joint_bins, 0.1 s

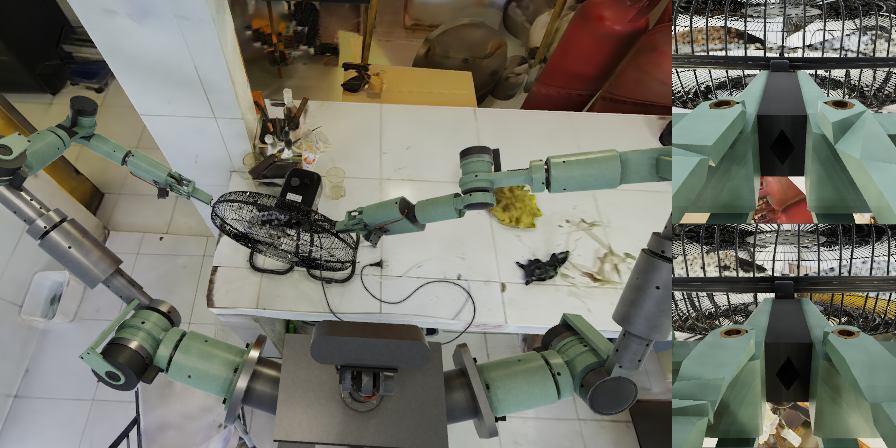R joints 49 66 -21 -109 118 23 -75, 313 46 431, 16 71 -68, 5 68 73, 0. L joints -60 32 -92 81 -19 92 -145, 411 413 368, -25 -88 -41, 24 35 -91, 0. Camera -114 37 1235, 47 3 -88, 6 -100 0

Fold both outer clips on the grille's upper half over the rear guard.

129 130 125 129 131 125 125 0 128 128 128 129 128 127 128 0
